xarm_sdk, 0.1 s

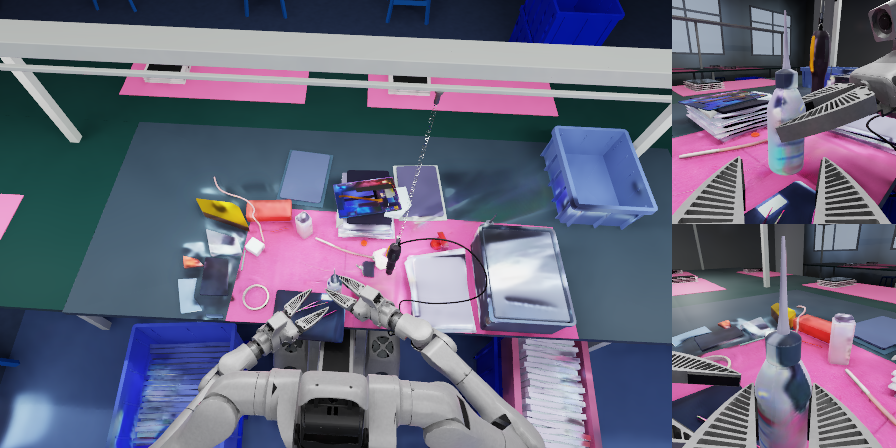R 388 19 130, 54 77 -35, 82 -58 -1, 50. L 336 75 107, 71 -67 -21, -69 -73 0, 74. Camera -104 -6 1400, 50 2 -87, 6 -100 1
right.set_servo_cartesian([387.8, 19.2, 129.5, -178.5, -69.4, 53.3])
right.set_gripper_position(357)
left.set_servo_cartesian([336.2, 75.3, 107.2, -179.9, -77.8, -43.5])
left.set_gripper_position(522)

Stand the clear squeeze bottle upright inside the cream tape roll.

right.set_servo_cartesian([389.2, 24.5, 129.6, -180.5, -69.7, 55.8])
right.set_gripper_position(65)
left.set_servo_cartesian([336.1, 75.3, 107.2, -179.9, -77.8, -43.5])
left.set_gripper_position(535)
